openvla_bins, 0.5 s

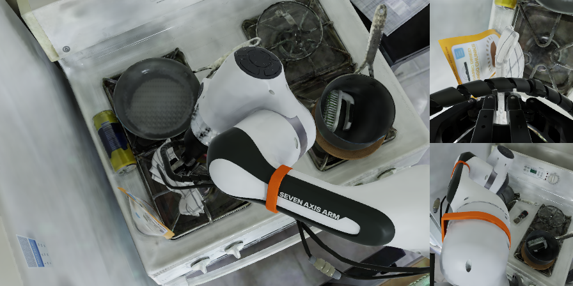R -61 60 916, -36 51 78, 69 -42 59, 10. Camera 1108, 0 -26 -96

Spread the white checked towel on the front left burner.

166 107 167 100 94 137 0
